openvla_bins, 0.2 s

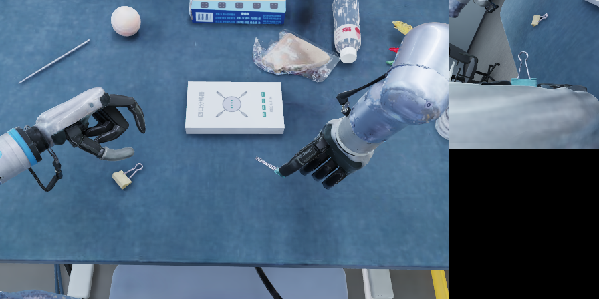R 95 33 663, -92 29 28, 25 -12 96, 29, tips -14 101 104, -34 128 127, -33 76 79, -49 76 68, -62 75 55. L -134 -15 636, 88 45 13, 42 -89 18, 28, tips 5 97 111, 24 122 138, 30 74 94, 41 75 75, 56 74 64. Camera 715, 0 -47 -88

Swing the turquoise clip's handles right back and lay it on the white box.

110 129 119 109 113 132 38 128 128 128 128 128 128 128 128 128 128 128 128 128 128 128 149 135 127 122 142 135 47 128 129 126 128 126 127 128 128 128 128 128 128 128 128 128
